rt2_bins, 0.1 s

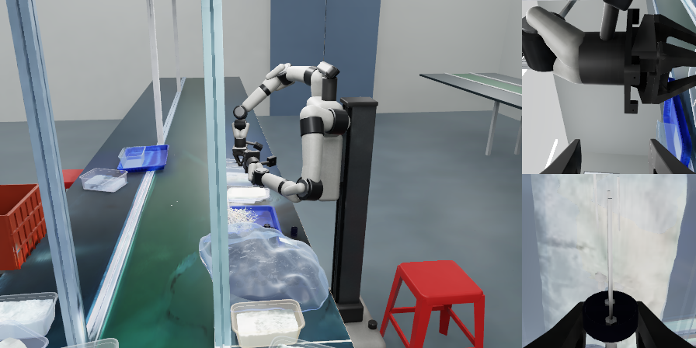R 325 -342 106, 0 0 -100, 18 98 0, 25. L 300 -195 196, 16 -98 10, 3 -9 -100, 35. Camera 449 1797 833, -10 -93 -34, -99 10 0

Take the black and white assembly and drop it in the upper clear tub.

0 126 129 124 129 130 128 206 128 130 126 129 128 129 154
